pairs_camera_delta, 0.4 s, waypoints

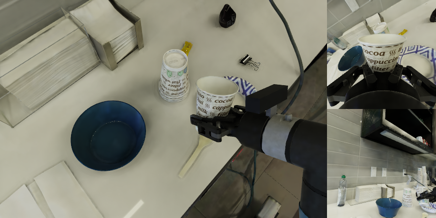R 100 14 505, -60 -19 78, 79 -29 54, 63. Camera 548, -2 -45 -89

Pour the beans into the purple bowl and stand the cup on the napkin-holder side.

position x=+26 y=+5 z=-2 rotation rx=-8.2 ry=-0.5 rz=+1.4 grip=-1
